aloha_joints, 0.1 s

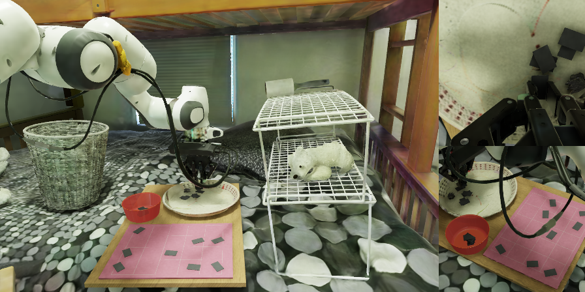R joints 23 58 7 -70 -8 129 -12, 662 352 51, -1 0 -100, -67 74 1, 18. Camera 225 -512 488, 50 82 -29, 85 -53 -4
[0.404, 1.007, 0.120, -1.220, -0.134, 2.244, -0.204, 0.20]

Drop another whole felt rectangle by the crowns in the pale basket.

[0.418, 1.072, 0.117, -1.117, -0.137, 2.206, -0.195, 0.00]
